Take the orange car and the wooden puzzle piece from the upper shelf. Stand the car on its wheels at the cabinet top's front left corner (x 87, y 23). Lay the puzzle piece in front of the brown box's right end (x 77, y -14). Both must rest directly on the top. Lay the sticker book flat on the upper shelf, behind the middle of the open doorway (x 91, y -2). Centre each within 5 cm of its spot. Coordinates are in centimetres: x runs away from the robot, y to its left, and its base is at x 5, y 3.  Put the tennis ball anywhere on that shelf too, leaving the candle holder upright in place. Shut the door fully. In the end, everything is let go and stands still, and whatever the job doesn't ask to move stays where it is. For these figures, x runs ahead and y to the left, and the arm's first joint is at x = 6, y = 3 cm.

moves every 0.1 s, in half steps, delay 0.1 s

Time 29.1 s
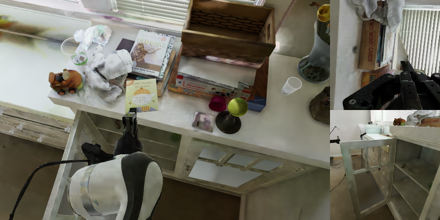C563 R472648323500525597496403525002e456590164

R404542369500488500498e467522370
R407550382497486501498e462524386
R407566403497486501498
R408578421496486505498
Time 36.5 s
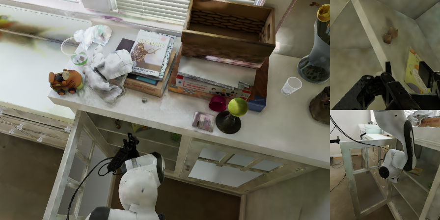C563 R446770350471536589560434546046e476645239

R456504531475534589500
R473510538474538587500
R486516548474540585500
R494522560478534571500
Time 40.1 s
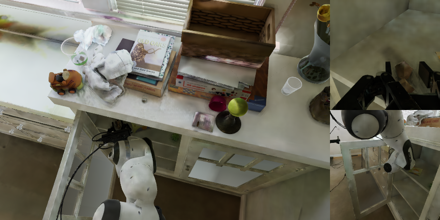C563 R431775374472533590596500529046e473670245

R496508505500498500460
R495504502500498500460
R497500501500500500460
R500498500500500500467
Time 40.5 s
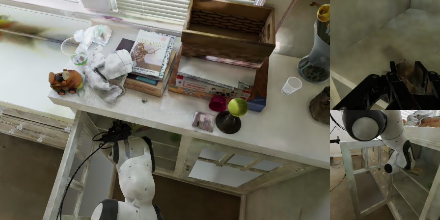C563 R430777375471533590595500530029e472671245

R503498499500500500476
R503500497500500500479
R503500497500500500479
R501498498500500500479
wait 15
R506472485
R509446473
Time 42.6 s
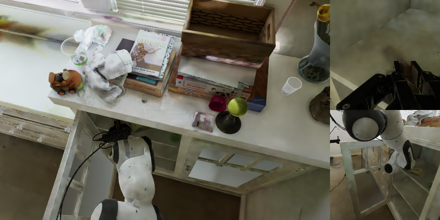C563 R430777375471533590595500530022e473670245

R523412436500496500490
R538384403
R549368375503494497490
R555360356504494495490
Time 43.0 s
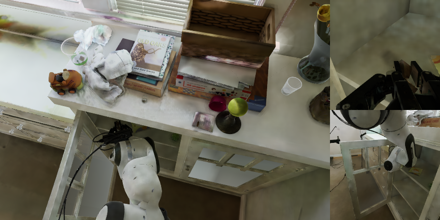C563 R434767368470533589595502532022e479660242

R556356350504492495490
R550352349505492493490
R547342361507492494490
R544334373506492496490
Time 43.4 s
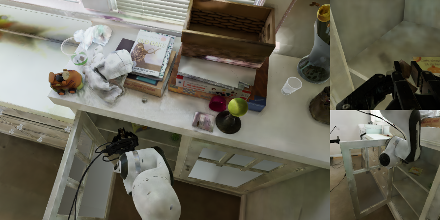C563 R445747347468535588594501534022e490634226

R544324388505494498490e440314367
R543316401505496498490e402318364
R542308413506496496490
R540302423506496496490
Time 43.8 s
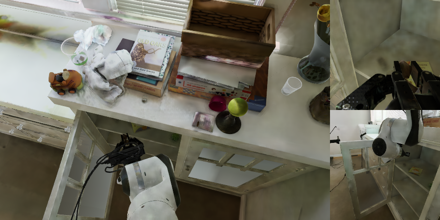C563 R454725333467534588594500535022e484612209

R539300430506498496490
R539300434
R539300445503502497490
R538300451502504494490
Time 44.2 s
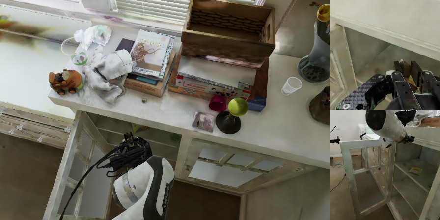C563 R461702327467533588594500535022e466597193

R551318492503506497490
R565338530505508498490e421492457
R579380573506508502490e528500506
R595418608504510506490
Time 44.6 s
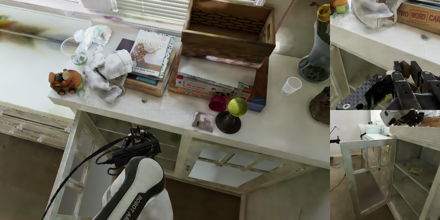C563 R472678324473535590595497530022e443592182

R591458622505508509490
R582484629504506511490
R565508617506502511490
R548522606507502509490
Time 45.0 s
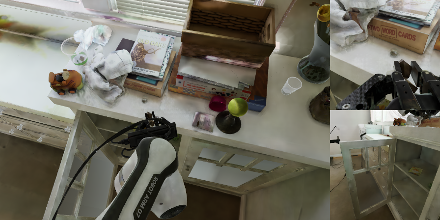C563 R486672335479536591597498523022e454593187

R526528587507500505490
R510528574507498503490
R498520560506496501490
R496512550507498499490
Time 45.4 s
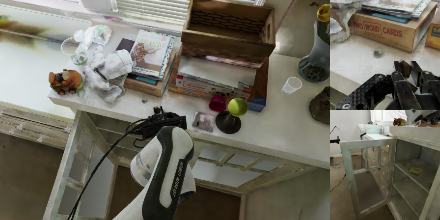C563 R491678343479535591598501522022e469597193

R497498542507498499490
R496492535507498499490
R495492531507500499490
R494492528507500499490
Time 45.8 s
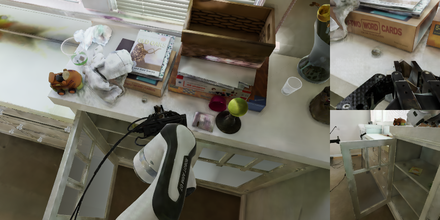C563 R491680345478535591597501523022e473599196

R494492528
R494492528
R496492524
R500492520
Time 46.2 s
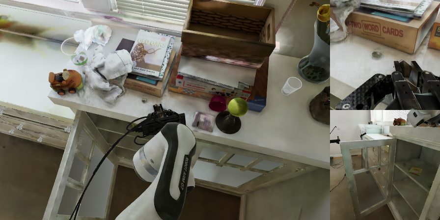C563 R490680347478533592597500523022e474600197

R503492512
R504494506
R502494501
R499496497
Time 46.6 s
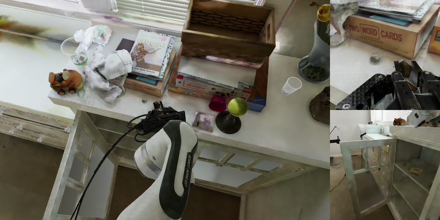C563 R491679349478532592597500523022e475601198

R498498495
R498498495
R498498495
R498498495
R498498495
R498498495
R498498495
R498498495
R498498495498500499516
R498500495498500499516
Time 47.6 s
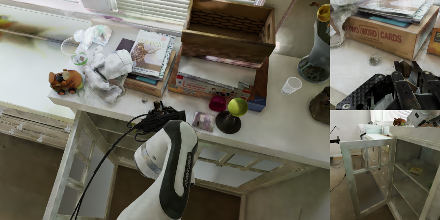C563 R491679349479532592597500523022e475600198

R498502495497500501516
R497502497499498502508
R497502497
hold
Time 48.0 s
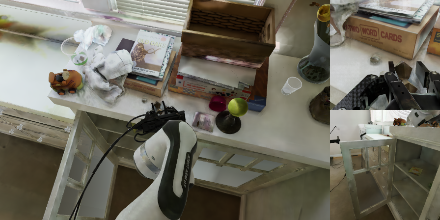C563 R491679349479532592597499523038e475600197

hold
hold
hold
hold
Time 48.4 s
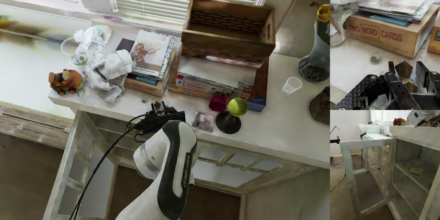C563 R491679349479533592597500522038e475600197

hold
R503490477
R507484453
R524466423501504498540
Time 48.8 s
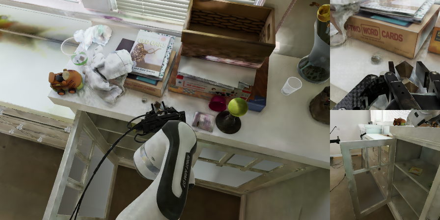C563 R491679348478532592597500523038e473599196

R539452399502508496540
R573438401503516493540
R604430410504522491539
R626428419508526492531
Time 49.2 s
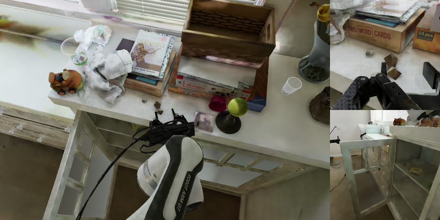C563 R499673336482532593598499519062e464595189

R636428428509526495522
R640434434511526496513
R641436436512526497505
R641438441512526497500
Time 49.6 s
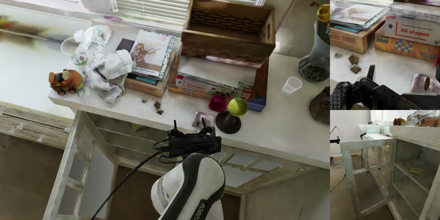C563 R520663325497529596600495505088e456592184

R642438444512526497500
R637438455512524497500
R632438466512522497500
R609452495511516496500
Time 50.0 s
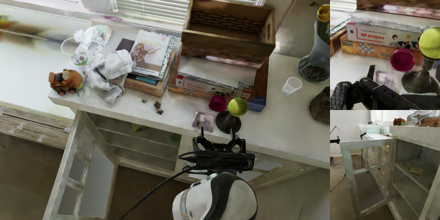C563 R544654314512525596599492490088e456592182

R588468518510512498500
R557486529507508499500
R542498529504506500500
R534504523
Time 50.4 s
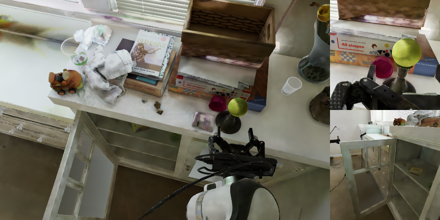C563 R551649313515522596599492487088e458592182

R528504521
R524504519
R523504518
R519504517
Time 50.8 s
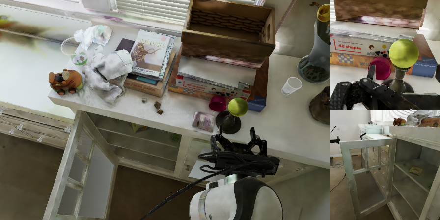C563 R553649315516522596599493485088e461592183

R514504513
R510504507
R503502503
hold
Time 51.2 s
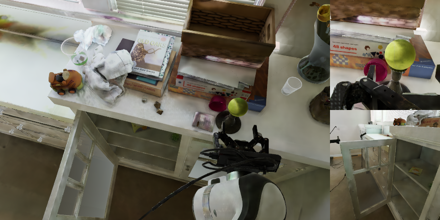C563 R555650316517521596598492484088e464593184

R496498498
R494496498
R494498498
R495498496
R495498496
R497498497
R498498495
R498498495
R498498495
R497500497
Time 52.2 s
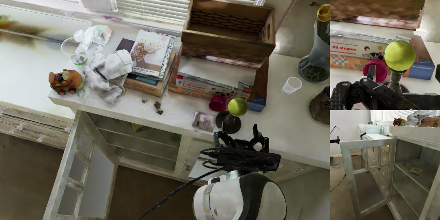C563 R555650317517521596598491484088e464593184

R497502497
R497504497
R497504497
R499504497
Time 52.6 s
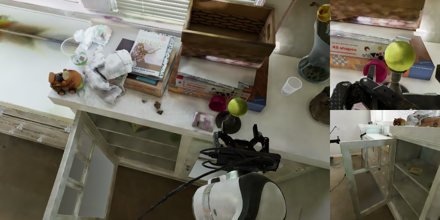C563 R555650316517521596598491484088e464593184

hold
hold
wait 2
R505504524
R513508547
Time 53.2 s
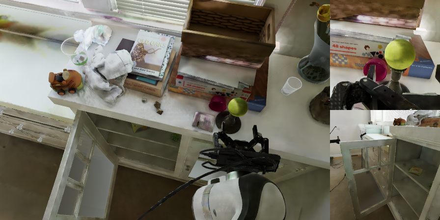C563 R554650316517521596598491484088e464593184

R519514571
R528518591
R532520592
R537522586
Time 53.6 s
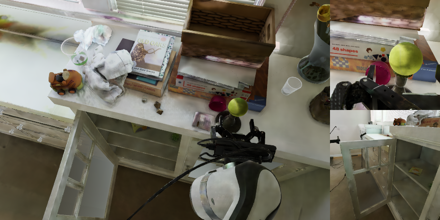C563 R554651323517522596598492484088e468594186

R538520573
R537516562
R532510547
R527506533
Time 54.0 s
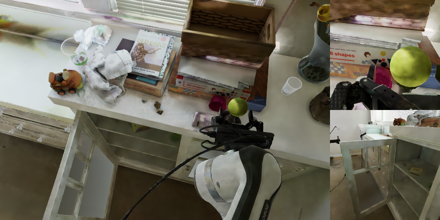C563 R556654332517522596599494484088e477598189

R523504523
R521502518
R517502516500500496460
R515504515499500497460
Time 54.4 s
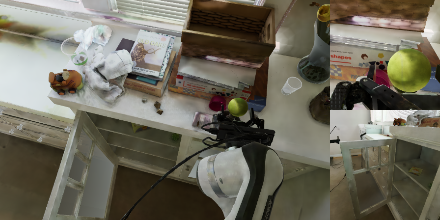C563 R557653333517521596598493484087e479599190

R510506511499498497460
R507504505501498498460
R504502502500500500460
R499500497500500500460
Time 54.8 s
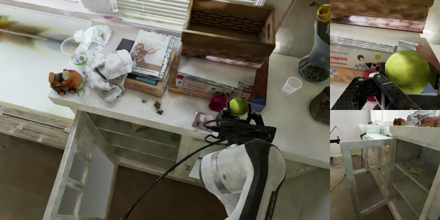C563 R559654335517521596598492484062e482601191

R497502497500500500460
R497502497500500500460
R497502497
R497502497
R498502495
R498502495
R498502495
R498500495
R498500495
R498500495
R497500497
R497500497
R497500497
R497500497
R497500497
R497500497
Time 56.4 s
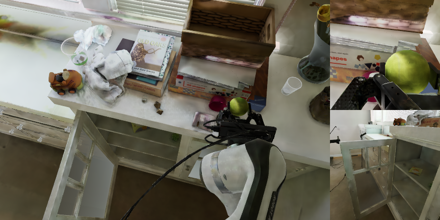C563 R559654335517521596598492484062e482601191

hold
hold
hold
hold
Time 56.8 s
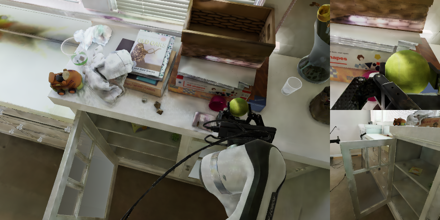C563 R559654334518521596598492484062e481600191

R493476497498498499490
R485452494
R444460478495494502490
R407472464494492504490
R367508449491490505490
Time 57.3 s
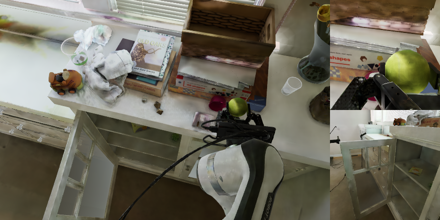C563 R554651333516522596599491485062e476598189

R347536436489488506490
R341554429489488506490
R344562428491488507490
R347564432491488507490
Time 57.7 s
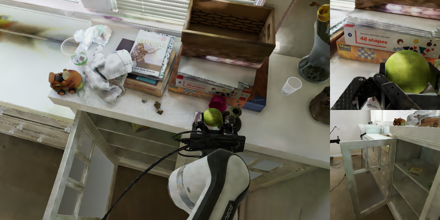C563 R534660326510528595599492492062e462593186

R348566439491488505490
R347568451494486504490
R345570461494484504490e424498469
R350580479497480503490e462498482
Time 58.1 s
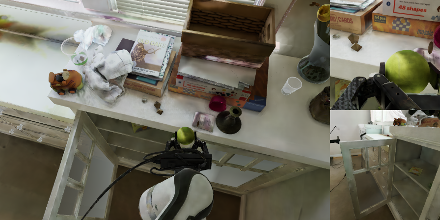C563 R513675316504535594600495498062e448591182

R356586497497478503490
R370596523500478504490
R383606545502480505490
R392618569504480506490
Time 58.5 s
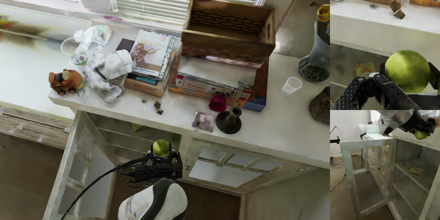C563 R490694311494539592600496508062e447592183

R400628585503482508490
R409634600505484509490
R414636613505486509490
R418640626505488509490
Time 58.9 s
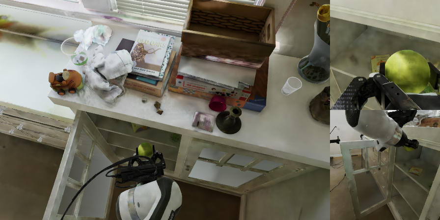C563 R476711316488539591599497515062e462595191

R420646631504490511490
R419648637503492508490e611648657
R419650642501492507490e573656658
R416642649502494505490
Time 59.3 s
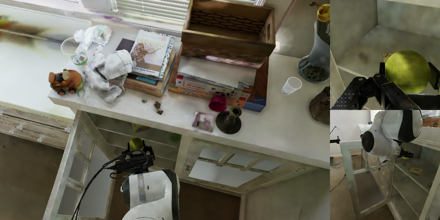C563 R464730329482537591598500519062e482610208

R414634654503494503490
R414624663
R416620669501496503490
R421614668
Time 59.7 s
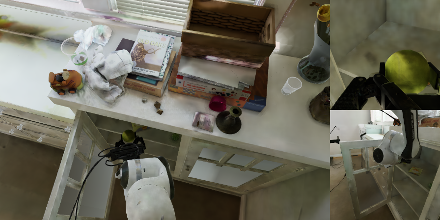C563 R452746346479535591598502522062e486629226

R425612664497498501490
R437604645
R447596628
R461588605
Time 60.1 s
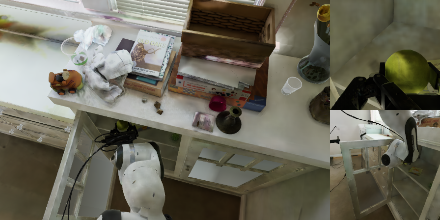C563 R441757366477533592597503523062e480647239

R471582588496500498490
R479574569
R483570556
R484564541
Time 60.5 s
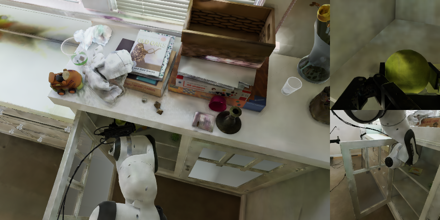C563 R438765376478533592597503522062e474660244

R486558533
R487546525
R488536519496496500490
R487530514496496500490
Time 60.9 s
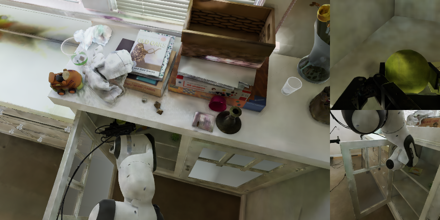C563 R437769379479533592598503521062e472667245

R486526512496496500490
R483526508496496500490
R483526508494496499490
R486518512
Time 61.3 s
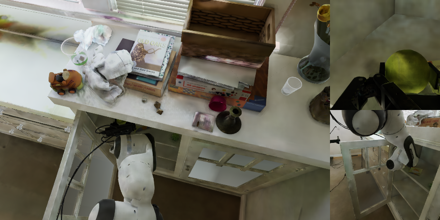C563 R437771379478534592598503522062e471669246

R496506515
R505500513
R509500508
R512500503
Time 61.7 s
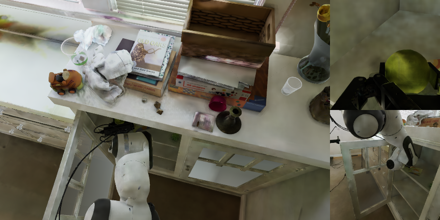C563 R434773381477535591597503523062e468671246

R511500500
R507500499
R503500497
R502500496
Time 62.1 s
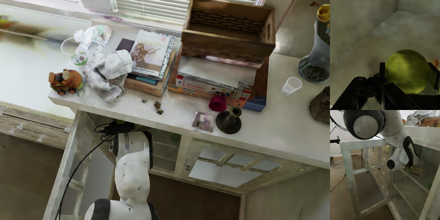C563 R435773381478535591597503523062e468671246

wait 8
R502500496501500503518
R502498496501500503518
R502500496502500501518
R497496501502500501511
